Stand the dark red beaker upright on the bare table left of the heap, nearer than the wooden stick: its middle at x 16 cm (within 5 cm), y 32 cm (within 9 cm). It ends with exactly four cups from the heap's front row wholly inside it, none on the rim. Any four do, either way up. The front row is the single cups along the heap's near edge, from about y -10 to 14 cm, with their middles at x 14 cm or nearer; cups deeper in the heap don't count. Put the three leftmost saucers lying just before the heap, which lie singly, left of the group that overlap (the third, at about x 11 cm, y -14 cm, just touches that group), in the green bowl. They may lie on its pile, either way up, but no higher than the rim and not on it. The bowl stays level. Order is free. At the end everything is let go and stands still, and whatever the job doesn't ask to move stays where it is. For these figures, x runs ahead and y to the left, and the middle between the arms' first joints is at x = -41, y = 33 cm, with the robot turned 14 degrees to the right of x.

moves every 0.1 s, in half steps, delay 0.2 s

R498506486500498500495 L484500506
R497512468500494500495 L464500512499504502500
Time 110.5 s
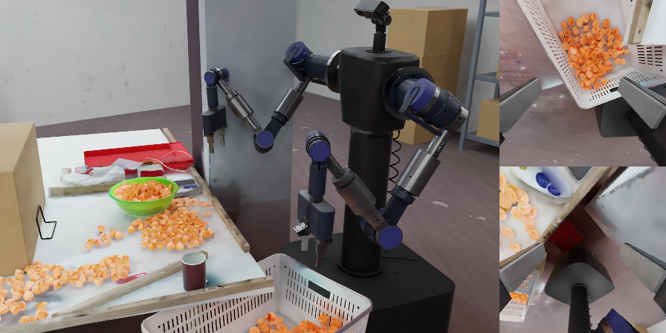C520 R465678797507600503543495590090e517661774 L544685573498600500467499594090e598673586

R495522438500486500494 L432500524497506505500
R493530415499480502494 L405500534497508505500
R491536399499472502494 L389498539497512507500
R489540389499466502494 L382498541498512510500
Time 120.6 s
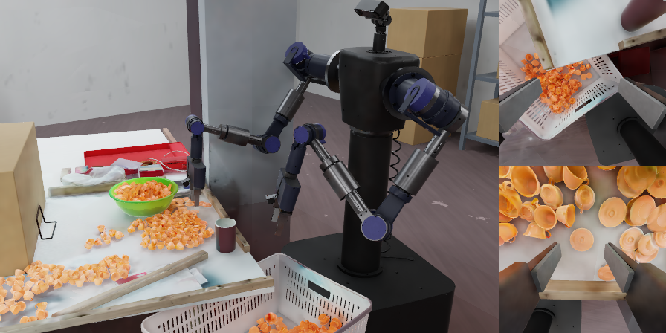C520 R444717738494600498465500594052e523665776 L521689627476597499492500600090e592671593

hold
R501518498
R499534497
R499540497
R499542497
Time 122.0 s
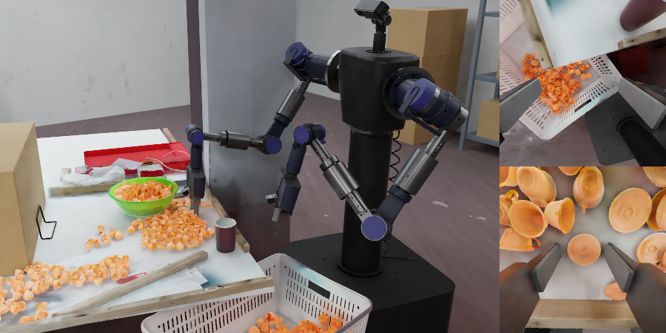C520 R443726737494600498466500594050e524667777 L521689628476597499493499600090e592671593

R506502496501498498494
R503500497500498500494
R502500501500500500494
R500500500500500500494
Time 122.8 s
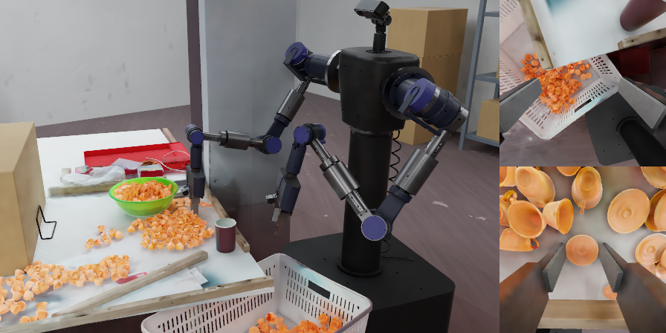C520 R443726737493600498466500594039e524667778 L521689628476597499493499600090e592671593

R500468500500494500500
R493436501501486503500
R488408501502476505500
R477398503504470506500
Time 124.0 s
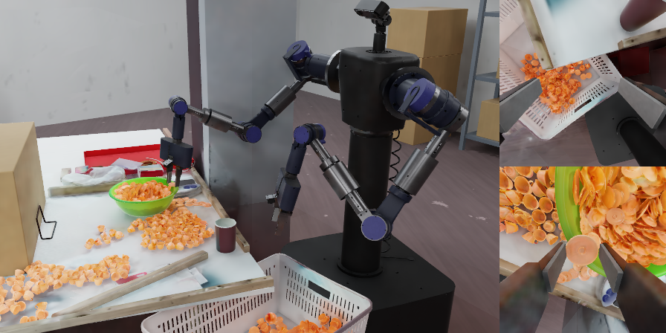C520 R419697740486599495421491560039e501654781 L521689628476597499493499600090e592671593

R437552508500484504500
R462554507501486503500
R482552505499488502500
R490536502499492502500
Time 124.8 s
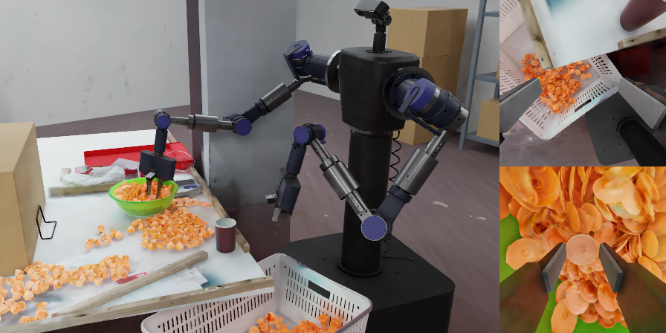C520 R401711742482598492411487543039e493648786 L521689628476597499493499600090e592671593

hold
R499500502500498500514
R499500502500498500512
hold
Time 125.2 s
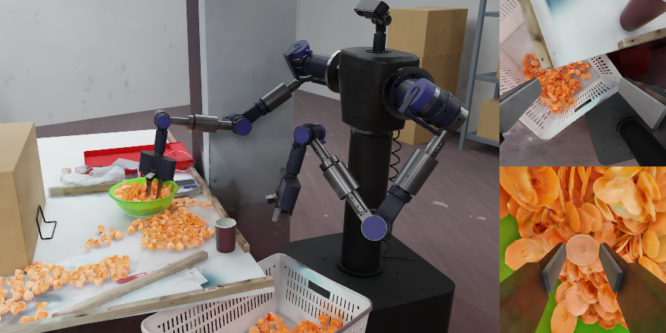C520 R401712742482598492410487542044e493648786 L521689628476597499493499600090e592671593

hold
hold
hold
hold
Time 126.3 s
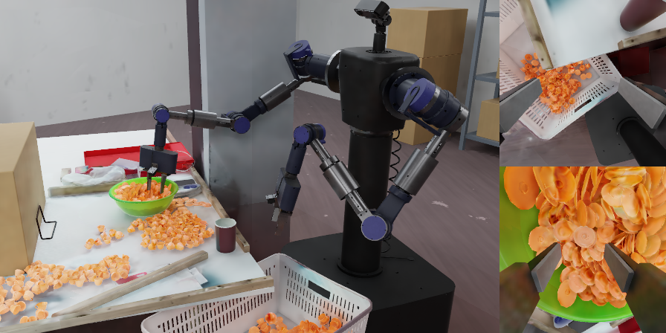C520 R405703742487599496405489530051e491645784 L521689628476597499493499600090e592671593

R566480486538438493500
R563492487541436497500
R563496487542436504500
R563498487542438510500e559552481
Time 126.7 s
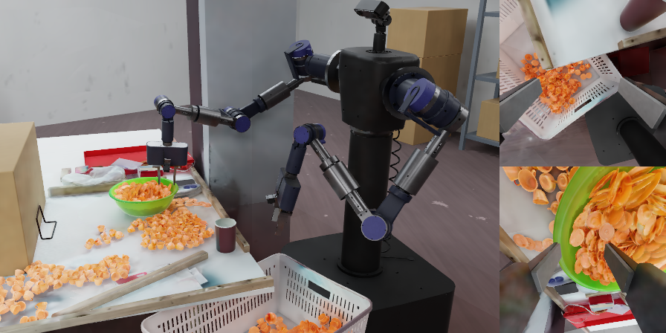C520 R418696740490598518402493483051e492643777 L521689628476597499493499600090e592671593

R570512486534446511500e569564494
R578524483527454513500
R558538489523462513500
R537552497519468511500
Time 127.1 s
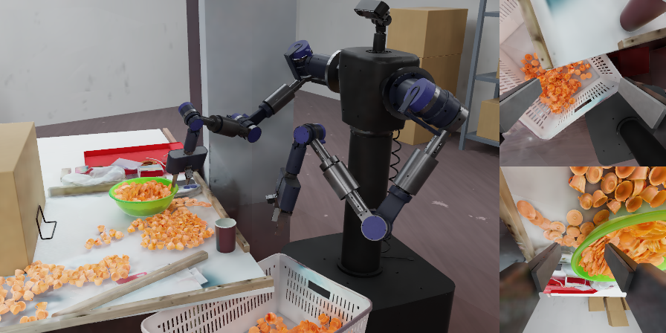C520 R432696737470588537419497441051e503653775 L521689628476597499493499600090e592671593

R505564513510482507500
R481574527
R475564530
R475550526
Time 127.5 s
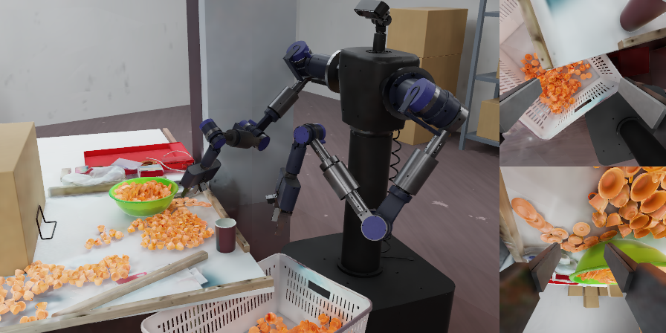C520 R437708737457581539432500427051e511662780 L521689628476597499493499600090e592671593

R484532517
R491520511
R496510505
hold
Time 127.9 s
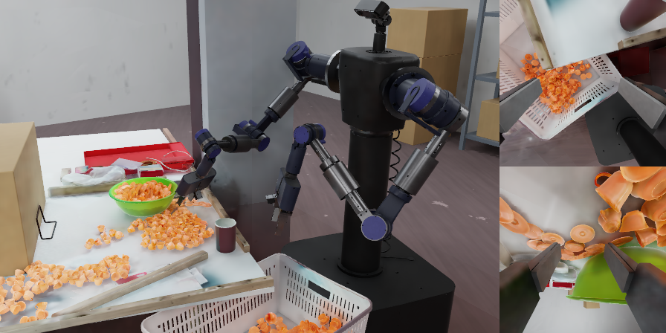C520 R433717742457581540432500427051e512664784 L521689628476597499493499600090e592671593

hold
hold
R492514507
R484528515
R485530517
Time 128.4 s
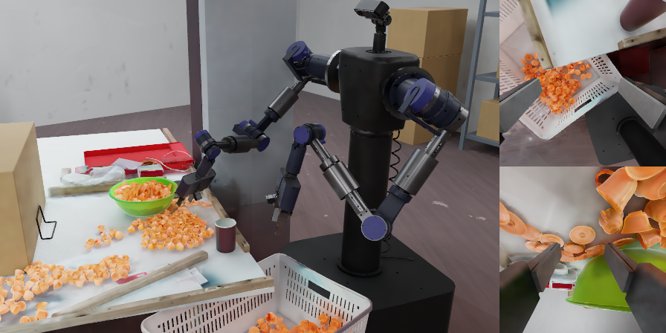C520 R432719742457581539432500427051e512664784 L521689628476597499493499600090e592671593

R486526516
R491520509
R496516505
R499508502
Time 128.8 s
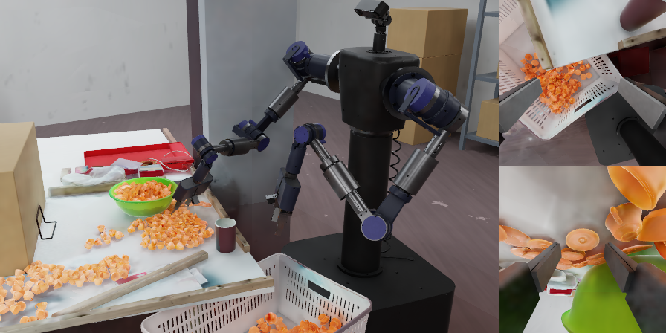C520 R429724745457581539432500427051e511665786 L521689628476597499493499600090e592671593

hold
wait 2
R500502500500500500495
R499502502500500500495
R503504503500500500494
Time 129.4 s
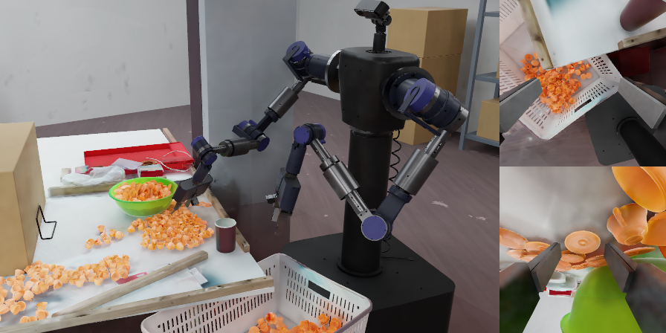C520 R429725746457581539432500426050e511665786 L521689628476597499493499600090e592671593

R502498501500500500494
R500500500500500500494
R500500500500500500494
R500502500500500500494
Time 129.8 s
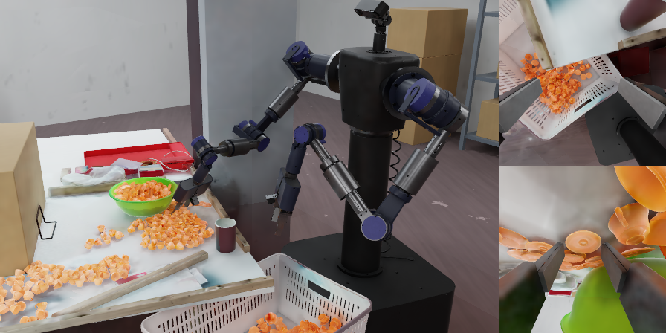C520 R429725746457581539432500426043e511665787 L521689628476597499493499600090e592671593

R500502500500500500494
R500500500500500500494
R500500500500500500495
R508486493500500500495
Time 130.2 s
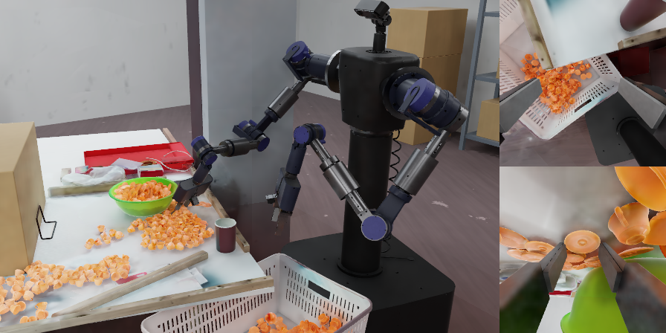C520 R429725746457581539432500426038e511665787 L521689628476597499493499600090e592671593

R516472485500500500507
R528442473
R539418463
R529408470496500498500
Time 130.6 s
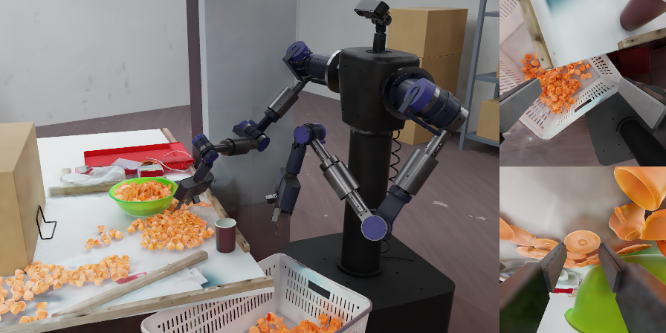C520 R431721745458581540432500427038e511665786 L521689628476597499493499600090e592671593

R517406482493500497500
R490422493491498496500
R468440503493498497500
R431466510485498493500
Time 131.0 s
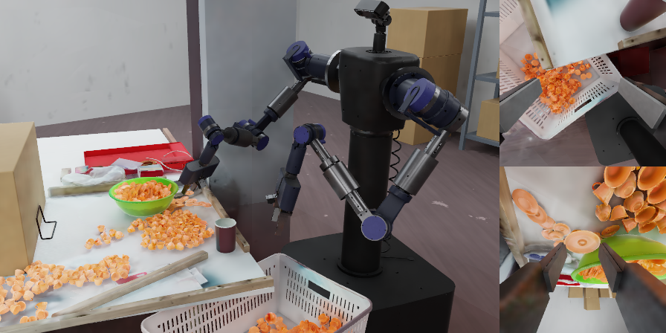C520 R437702739459583537432499426038e509662782 L521689628476597499493499600090e592671593

R402486517478498490500
R389500522473498487500
R383508519469496486500
R404530517478498490500
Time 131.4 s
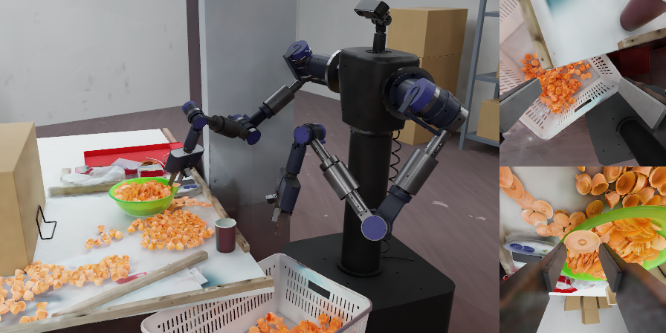C520 R421696741464590525434494425038e500656785 L521689628476597499493499600090e592671593

R425546514485500493500
R455554506491500496500
R480556504493500497500e503500497
R490540502
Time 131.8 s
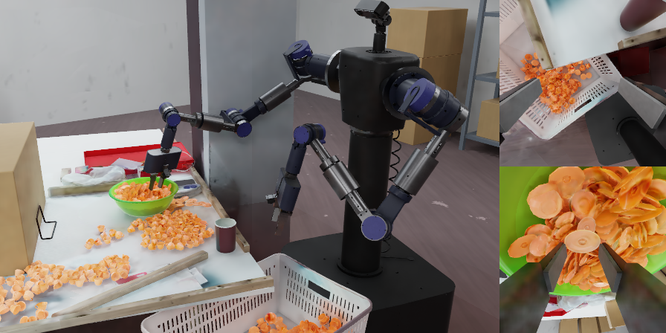C520 R402704745470595511434488426038e492650788 L521689628476597499493499600090e592671593

R497526501
R498512499
hold
hold
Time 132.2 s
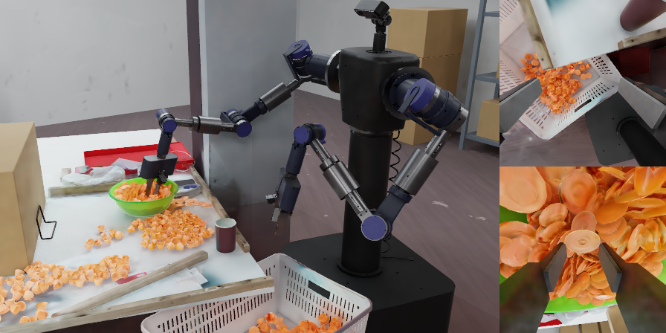C520 R399711745471595508434486427038e492650788 L521689628476597499493499600090e592671593

hold
R500500500500500500514
R500498500500500500513
hold
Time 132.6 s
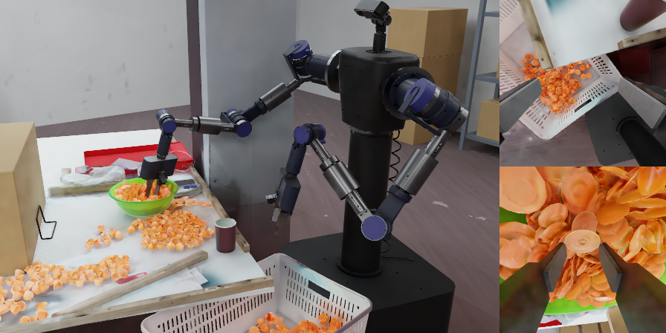C520 R399711745471595508434486427043e492650788 L521689628476597499493499600090e592671593

hold
hold
hold
R503484499499500497495
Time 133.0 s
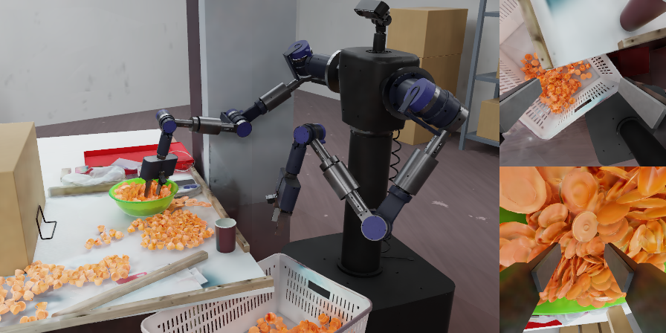C520 R399711745471595508434486427051e492650788 L521689628476597499493499600090e592671593

R505468498499500497495
R522446490498498495494
R536430484499496493494
R560444470497496492494
R584466461496496489494
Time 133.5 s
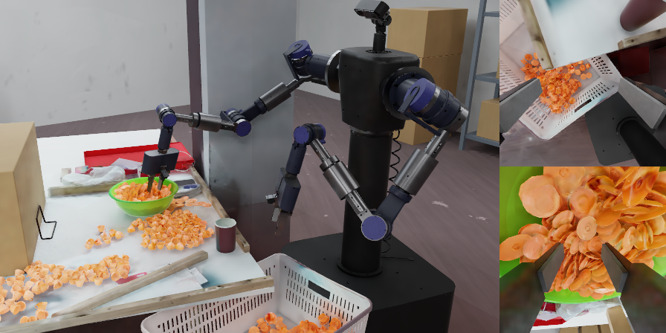C520 R403703744474596507434488426044e492649787 L521689628476597499493499600090e592671593

R600484456498494486494
R609498453497492483494
R605522454496490480494
R597544457496492480494e547526473
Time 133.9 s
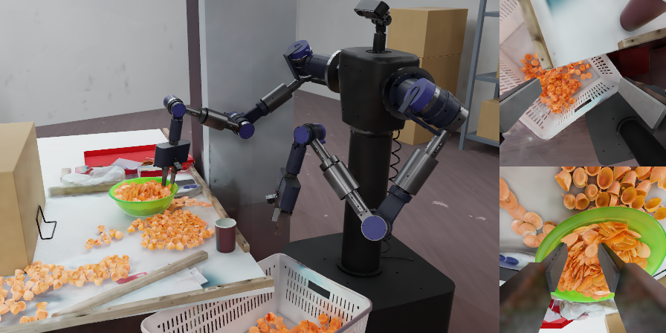C520 R421695736483598504436492423035e496651784 L521689628476597499493499600090e592671593

R574560468497494483494e544526481
R552572478498492486494
R529564489500494491494
R516554494500498496494
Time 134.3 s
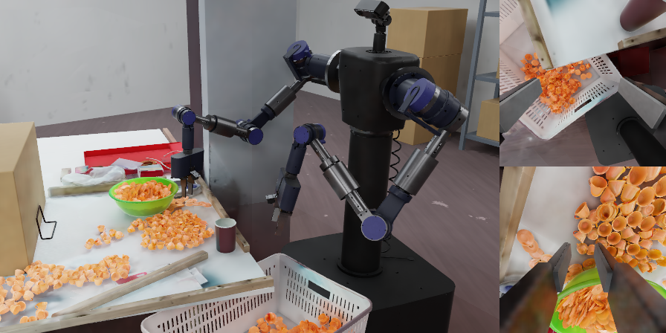C520 R439705727496600500440497420026e504656779 L521689628476597499493499600090e592671593

R508538497499498497500
R502524501
R500510500
hold
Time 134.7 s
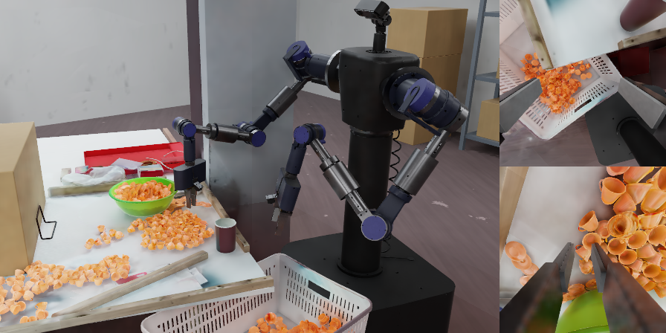C520 R442715726499600500442499419020e507659780 L521689628476597499493499600090e592671593

hold
hold
R503506499501510498500
R503510497501520498500
R503510497500526500500
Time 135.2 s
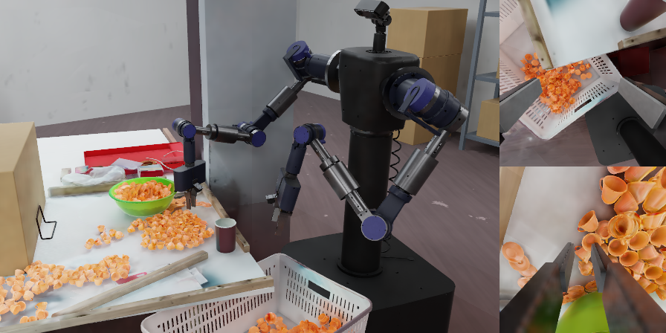C520 R442716726499600500441500420020e507659780 L521689628476597499493499600090e592671593

R503510497500530500500
R503516497500524500500
R503520497500516500500
R503522499500508500500
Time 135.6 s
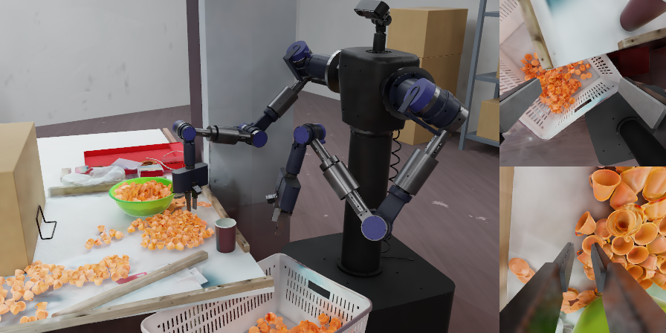C520 R442719725500600500426500433020e509659779 L521689628476597499493499600090e592671593

R500520500
R500510500
hold
hold
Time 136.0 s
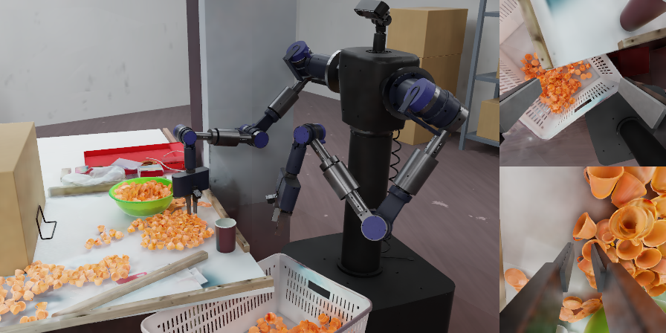C520 R443722725500600500423499437020e510660778 L521689628476597499493499600090e592671593

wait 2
R500502500500500500495
R502502501500500500495
R502500501500500500494
R501502503500500500494
R501502503500500500495
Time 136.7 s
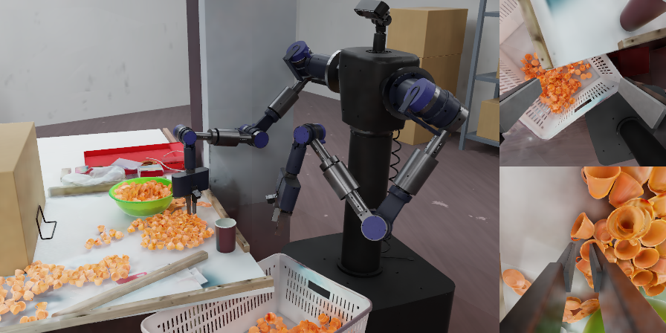C520 R442722725499600499423499437014e510660778 L521689628476597499493499600090e592671593

R500500500500500500495
R502502501501500498495
R502502501501500498495
R500500500500500500495
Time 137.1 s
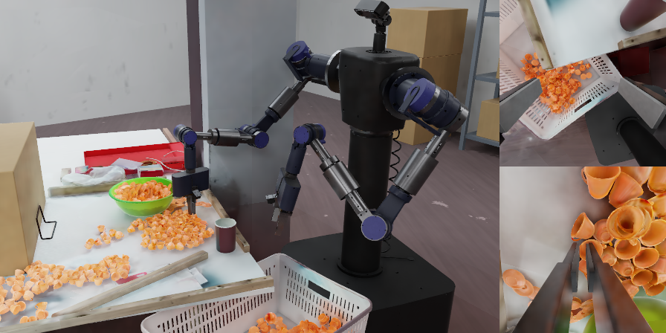C520 R442722725499600499422499437007e510660779 L521689628476597499493499600090e592671593

R502502501500500500495
R502502501500500500507
hold
hold
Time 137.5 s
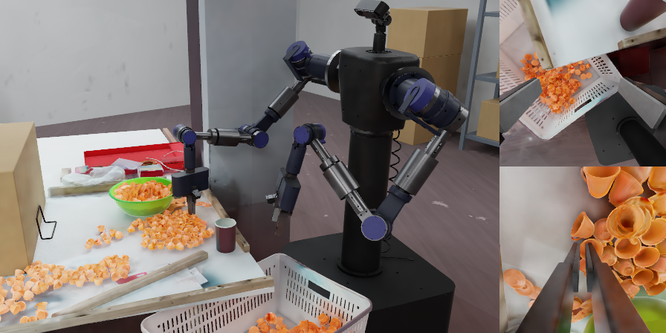C520 R442722725499600499422499437006e510660779 L521689628476597499493499600090e592671593

hold
R502486501
R502468501500502500500
R503440499500508500500
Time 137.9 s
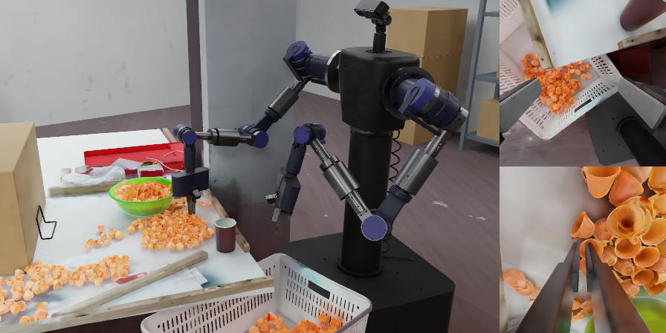C520 R443722725500600499422499437006e510660778 L521689628476597499493499600090e592671593

R506420496498510499500
R517426473498514499500
R526442453499518497500
R541456424497530497500
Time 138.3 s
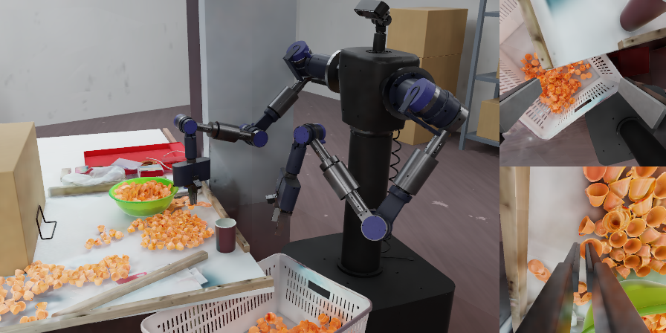C520 R445710725500600499419500442006e509658776 L521689628476597499493499600090e592671593

R552464405495542497500
R561466396492550498500
R558466397492558498500
R558468397492560498500
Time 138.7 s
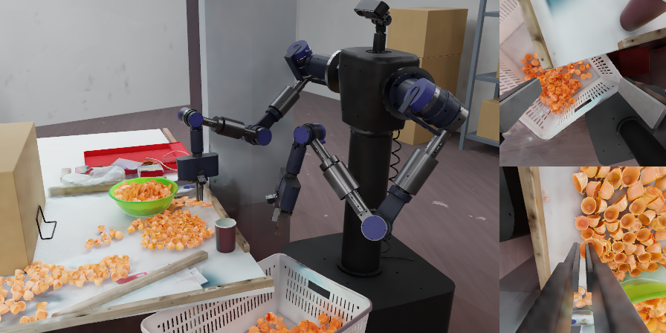C520 R454701708502600496406500467006e514653764 L521689628476597499493499600090e592671593

R558468397492560498500
R558472399494558499500
R558476399493554501500e534474460
R553486408493544501500e522480471
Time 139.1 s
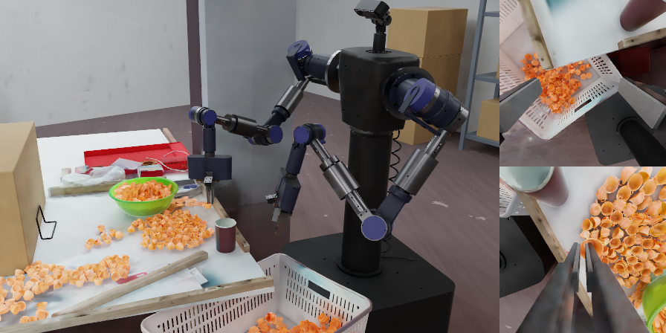C520 R466694686499600490401501514006e524647751 L521689628476597499493499600090e592671593

R544494423495534502500
R534500441497522501500
R528504453499514502500
R517508473499510502500e490498502
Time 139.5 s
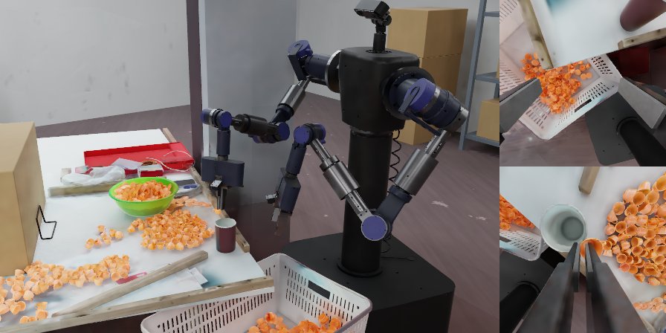C520 R476692668495599487410501544006e530642744 L521689628476597499493499600090e592671593

R507514490e481510513
R498510499
hold
hold
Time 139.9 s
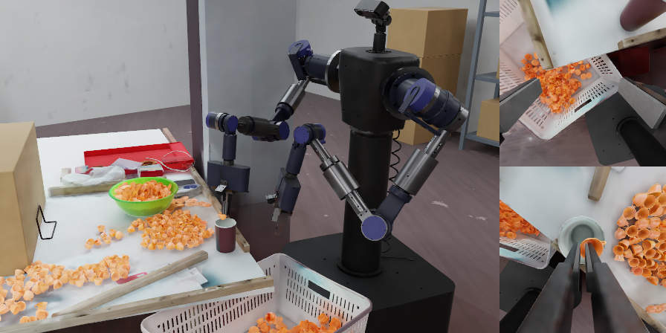C520 R479694663493599487413501549005e529641743 L521689628476597499493499600090e592671593

hold
R503518497
R506538496
R501562494
R497580492e486512516
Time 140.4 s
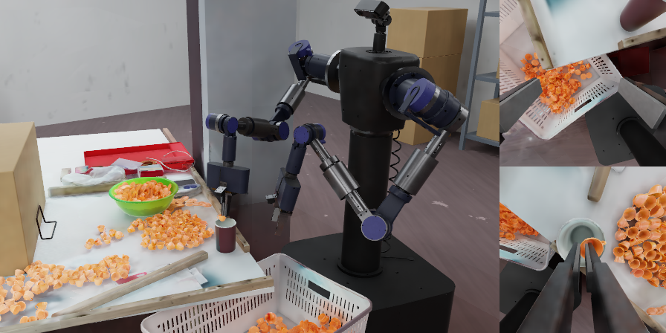C520 R479696662493599486413500549005e529642744 L521689628476597499493499600090e592671593

R497572492e483510514
R494558495
R495540496
R499526497
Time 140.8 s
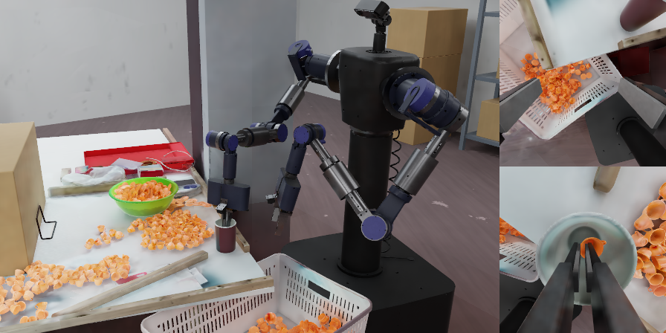C520 R479712660493599487413501549005e528644746 L521689628476597499493499600090e592671593

R498512499
hold
hold
hold
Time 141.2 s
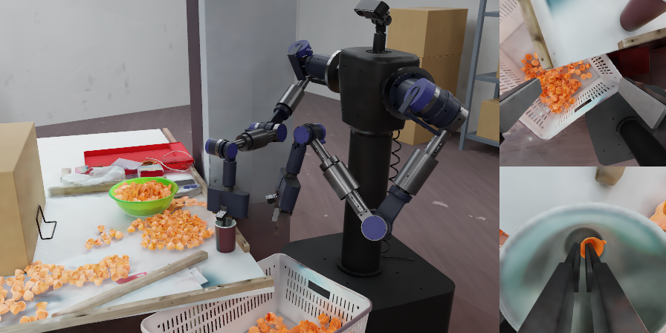C520 R479717660493599487413501549005e527644746 L521689628476597499493499600090e592671593

R500498500500502500514
R500498500500502500514
hold
hold
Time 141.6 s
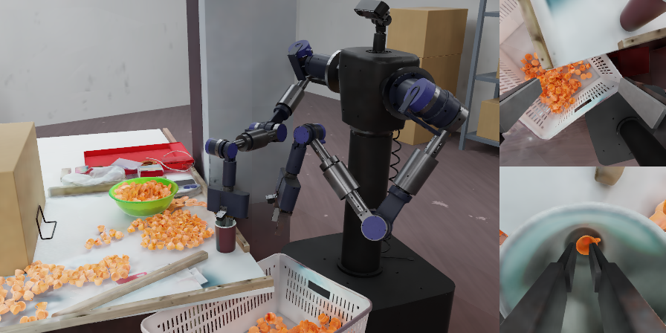C520 R479717660493599487413501550017e527644746 L521689628476597499493499600090e592671593

hold
hold
hold
hold
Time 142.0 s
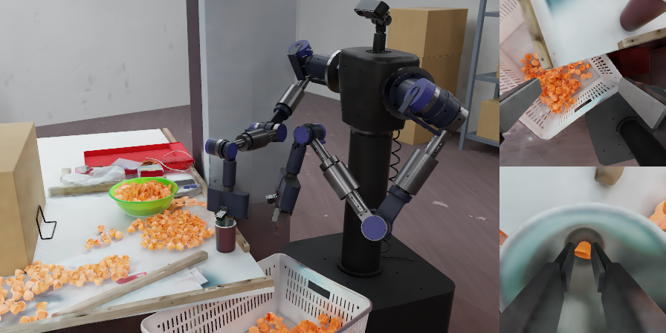C520 R479717660493599487413501550019e527644746 L521689628476597499493499600090e592671593

hold
R500482500
R500464500
R501436498
R501414498
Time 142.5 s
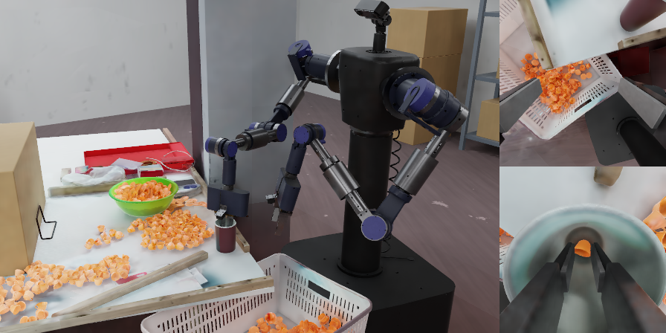C520 R479714660493599487413501550019e527643746 L521689628476597499493499600090e592671593

R497416503
R495428506e479490502
R486456531500488500500e469508519
R475478555503476499500
